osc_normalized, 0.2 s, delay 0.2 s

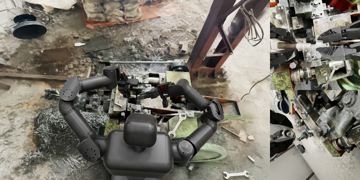R 414 8 176, 1 84 -54, -80 33 50, 26. L 430 100 154, -6 -25 -97, -98 21 0, 22. Camera -179 20 1173, 55 2 -84, 6 -100 1

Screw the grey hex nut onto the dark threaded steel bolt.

[0.003, 0.010, -0.001, 0.000, 0.000, 0.000, 1.00, 0.000, 0.001, -0.002, 0.000, 0.000, 0.000, 1.00]
